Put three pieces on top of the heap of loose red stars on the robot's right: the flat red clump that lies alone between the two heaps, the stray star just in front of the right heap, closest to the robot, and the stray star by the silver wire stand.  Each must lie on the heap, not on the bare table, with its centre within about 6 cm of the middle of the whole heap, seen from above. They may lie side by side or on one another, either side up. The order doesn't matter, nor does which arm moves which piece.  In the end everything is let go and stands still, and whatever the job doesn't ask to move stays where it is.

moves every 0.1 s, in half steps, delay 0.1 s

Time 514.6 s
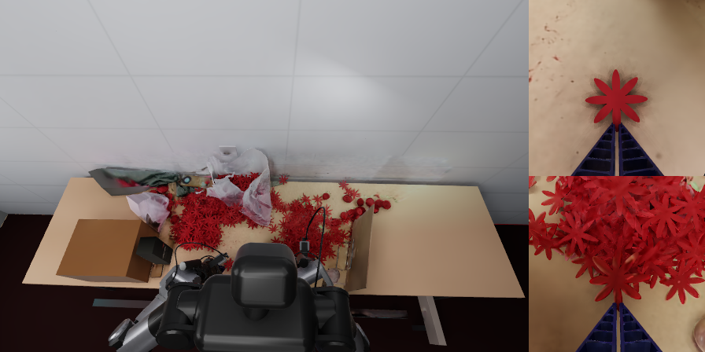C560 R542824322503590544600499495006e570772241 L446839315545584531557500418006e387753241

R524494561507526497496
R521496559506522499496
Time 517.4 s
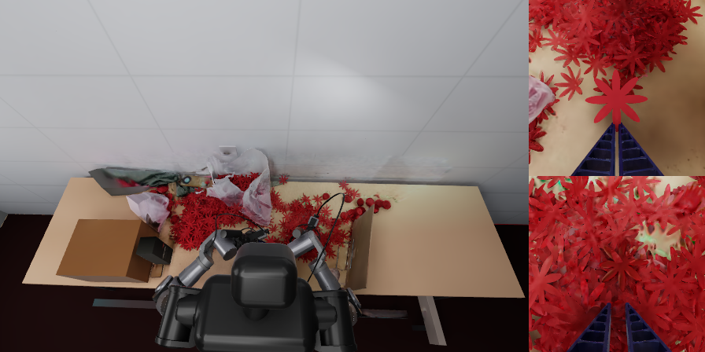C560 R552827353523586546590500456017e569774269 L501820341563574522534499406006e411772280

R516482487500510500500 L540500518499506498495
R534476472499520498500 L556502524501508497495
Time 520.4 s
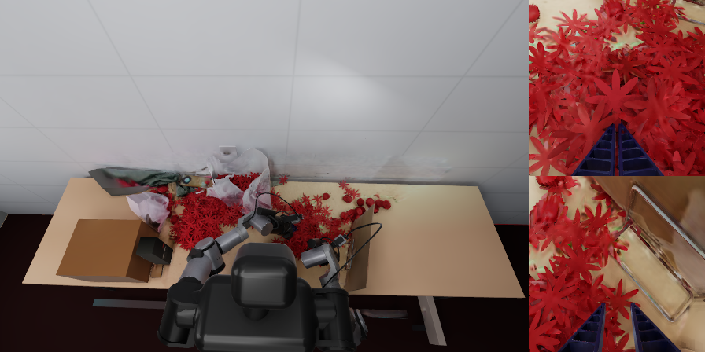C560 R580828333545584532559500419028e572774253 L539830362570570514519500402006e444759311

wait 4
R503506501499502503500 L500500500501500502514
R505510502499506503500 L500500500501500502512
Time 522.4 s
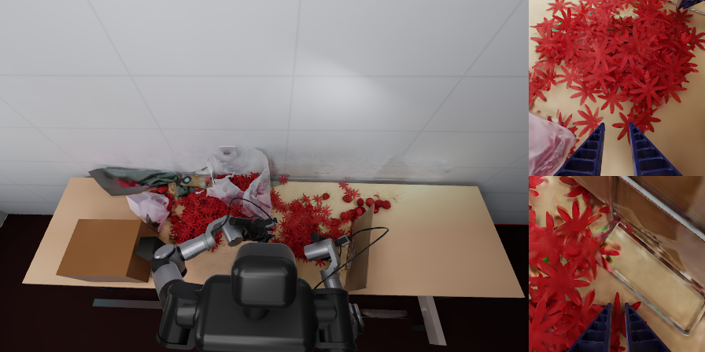C560 R585837335546586523544500410016e570775258 L507815351567572520528500404028e405756303

R502508499 L442486481500494500506
R504508498 L432488479500492500500
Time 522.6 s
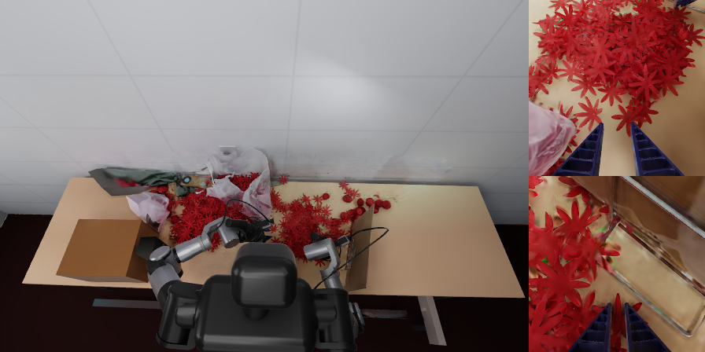C560 R585838335546586523544500410016e571775259 L502814350567571521529500404032e402755301

R502506499 L461490486
R501506497 L467492488498496501500
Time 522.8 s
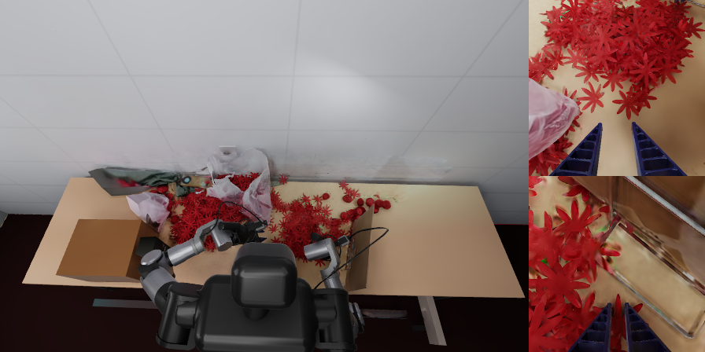C560 R585838335546586523544500410016e571775259 L496813348566571522531500405034e397754298

R502506499 L462490488
R502506499 L460492489501496502500e470492471
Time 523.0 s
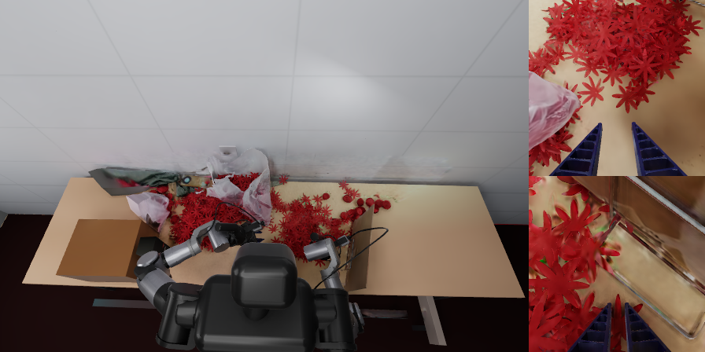C560 R585838335546586523544500410016e571775259 L493812347566572522532500405034e394752296

R501506497 L469494489e477496473
R501504497 L475496491500496500500
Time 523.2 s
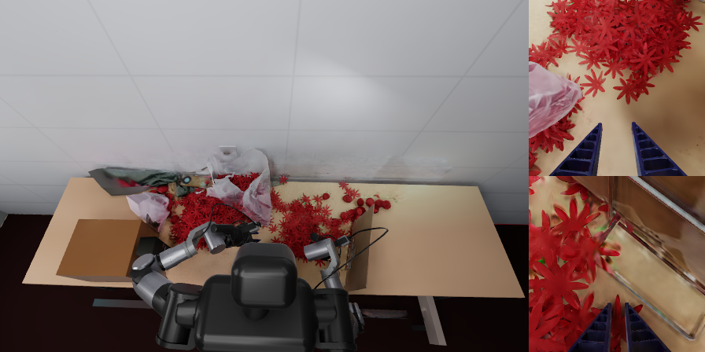C560 R585839335546586523544500410016e571775259 L489811345566572523533500406034e391751293

R501504497 L483496496
R501504497500500500484 L487496495500498500506
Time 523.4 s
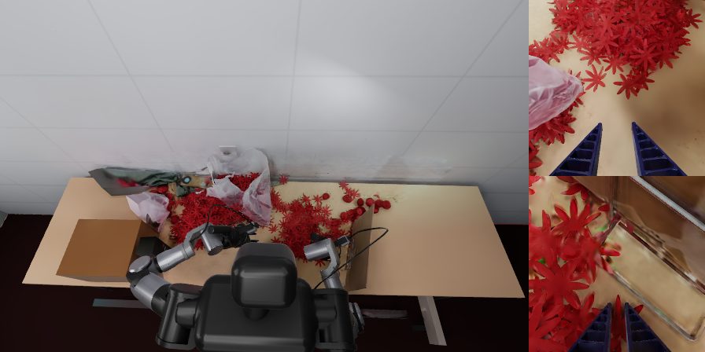C560 R585839335546586523544500410016e571775258 L487811345565572524534500406034e389751292

R501502497500502500484e510496502 L485496496500498500506
Re510496504 L485498496
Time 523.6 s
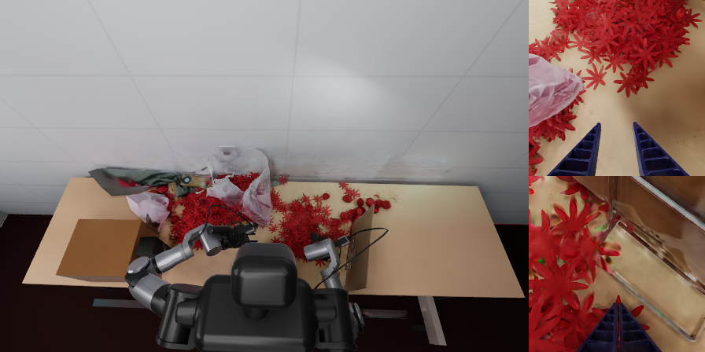C560 R585839335546586523544501410005e571775258 L486811345565572524534500406038e388750291

L488498497
L488498497
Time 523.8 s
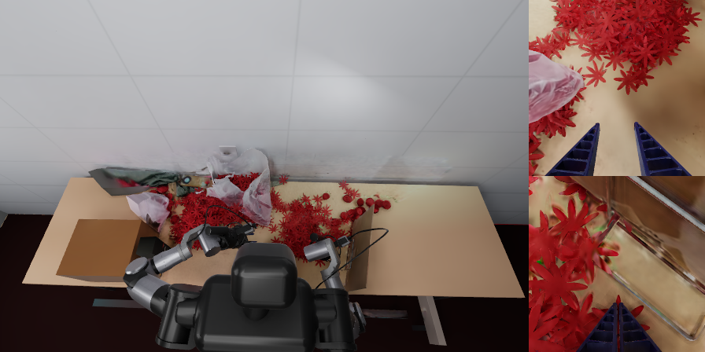C560 R585839335546586523544500410005e572774259 L485810344565572524535500406039e387749290

L488498497
L490498498500498500500
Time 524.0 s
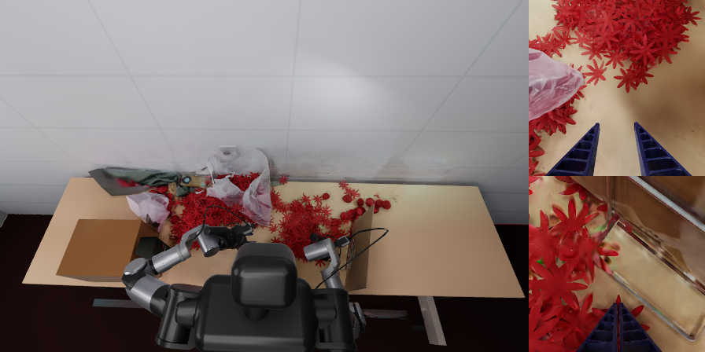C560 R585839335546586523544500410005e572774259 L484810344565572524535500406039e386749290

L494500501
hold
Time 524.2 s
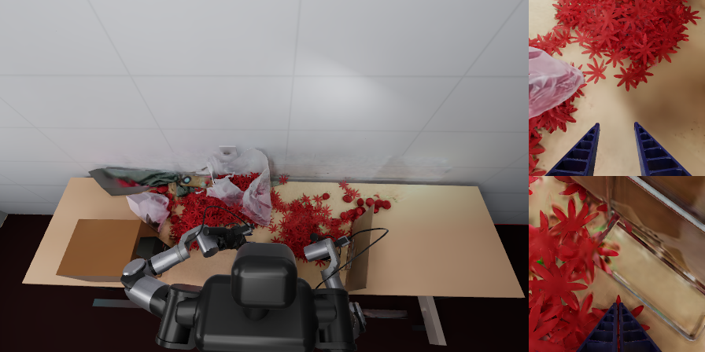C560 R585839335546586523544500410005e572774259 L483810343565572525535500406039e386748289

hold
hold
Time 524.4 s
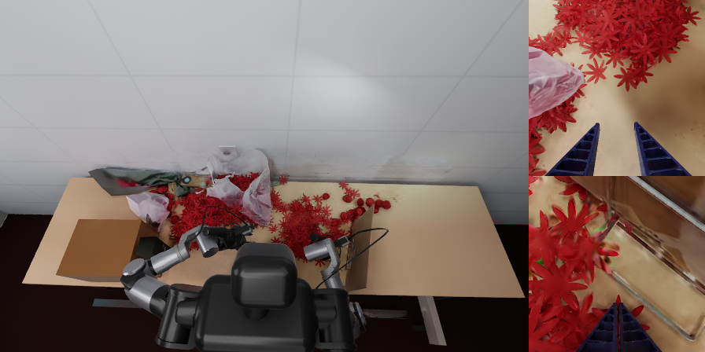C560 R585839335546586523543500410005e572774259 L483810344565572525535500406039e386748289

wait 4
R497482499
R495464498501500497496
R490438507504498494496
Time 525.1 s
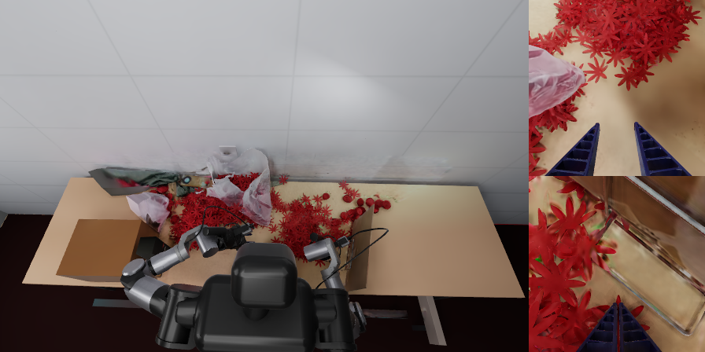C560 R585837334546586522543500410005e572774259 L483810344565572525535500407039e386748289

R482422510503496492496
R468436531506490493496
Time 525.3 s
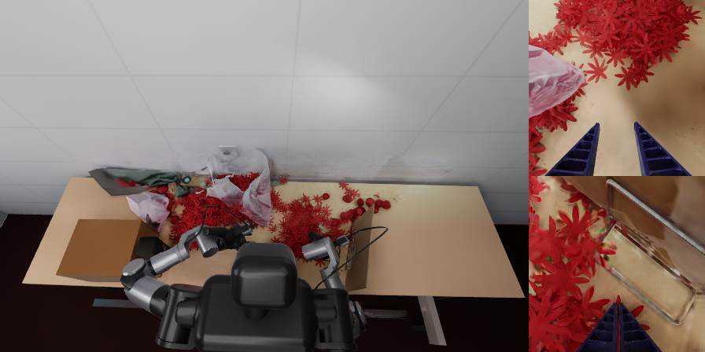C560 R583831334548585522544498410005e572774260 L483810344565572525536500407039e386748289

R455458547506486498496
R457470542504486498496
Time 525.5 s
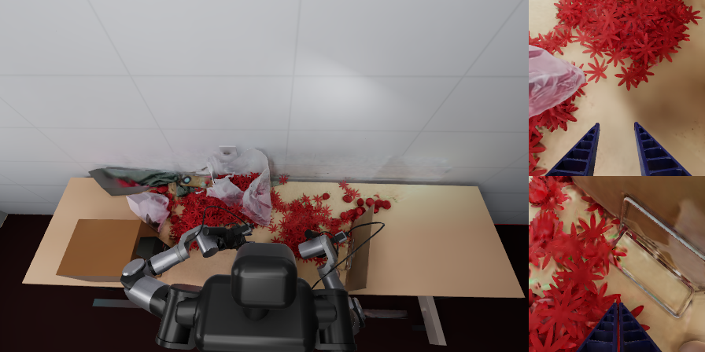C560 R580825337549584525547499412005e571774263 L483810344565572525536500407039e386748289

R459480546504486498496e473506533
R454488550501486497496e468504537
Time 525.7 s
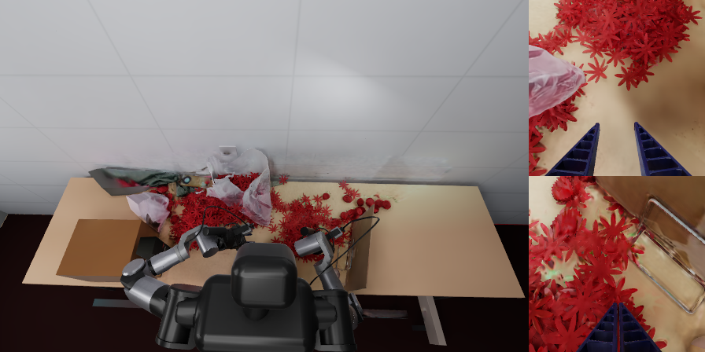C560 R574823343547583529553499415005e569775268 L483810344565572525536500407039e386748289

R454490550502486499496
R457490551504486498496
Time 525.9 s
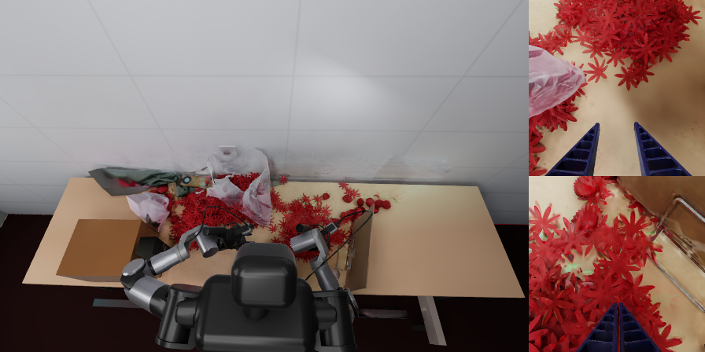C560 R570822347546583531556499417005e566775271 L483810344565572525536500407039e386748289

R453492553504484498496
R460492543501486497496
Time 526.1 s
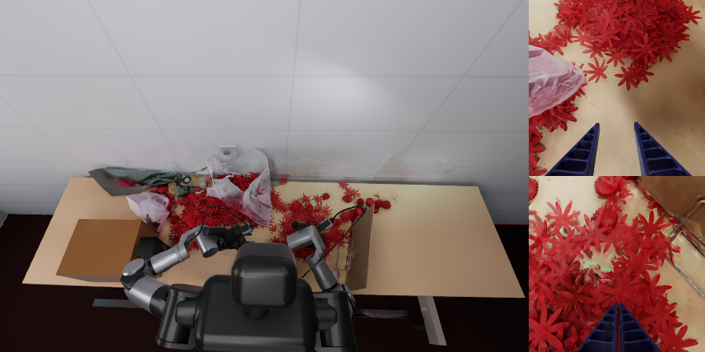C560 R565822352545583534561500421005e565775275 L483810344565572525536500407039e386748289

R463496540501490497496
R461500545502488499496
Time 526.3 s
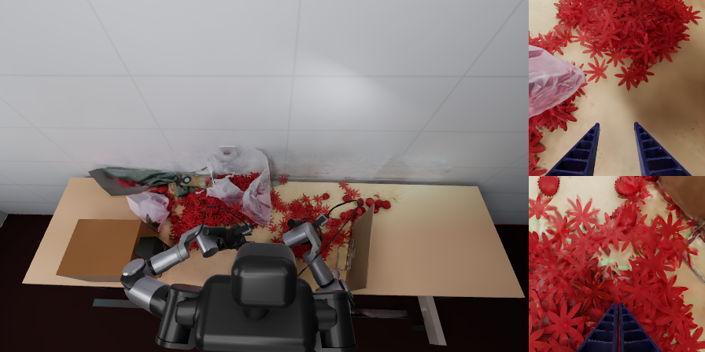C560 R560822357544582536565499424005e562774279 L483810344565572525536500407039e386748289

R466508538501490502496
R476514525
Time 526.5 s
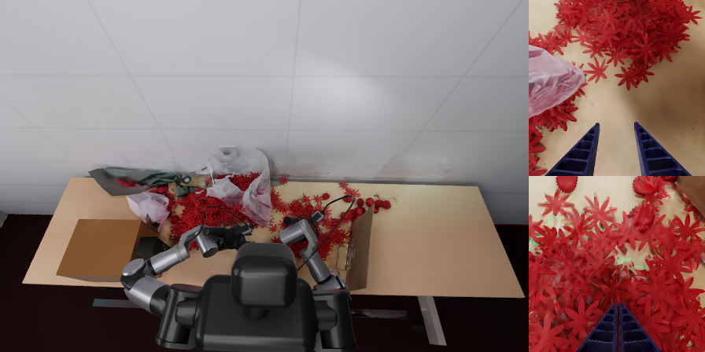C560 R556822361542582538568500427005e560774282 L483810344565572525536500407039e386748289

R484516518e502492521
R488516514498500501496e509490520
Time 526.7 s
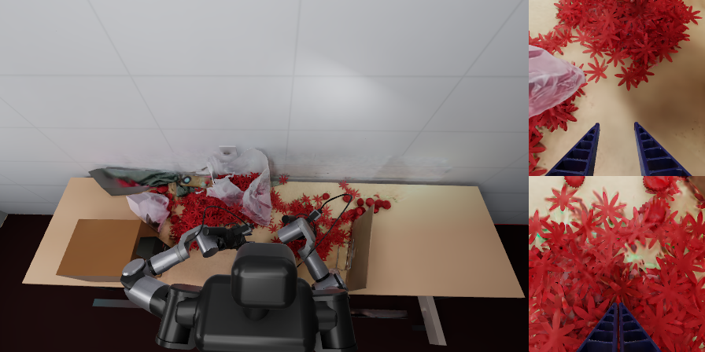C560 R555824362541583538568500427005e560773284 L483810344565572525536500407039e386748289

R499508509498498501514
R500500504500500500513
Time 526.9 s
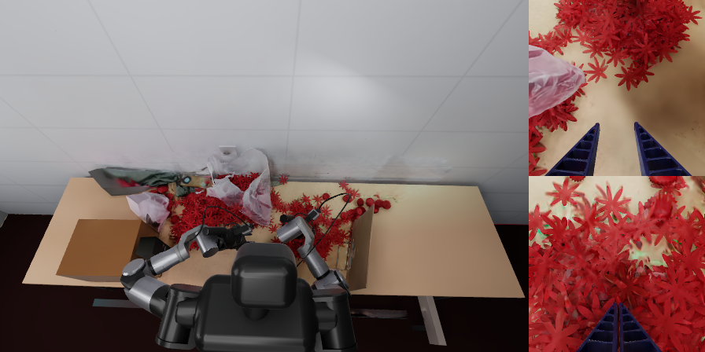C560 R553826363540584537569499427008e560772285 L483810344565572525536500407039e386748289

R503496503502500499509
R502496504
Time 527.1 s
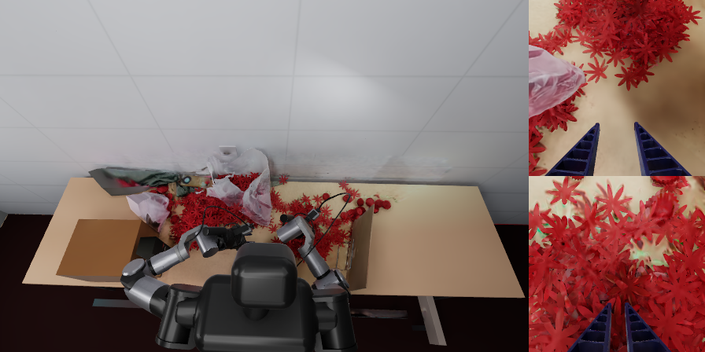C560 R554826363541584537568499427017e560772286 L483810344565572525536500407039e386748289

R502496504
R502496504
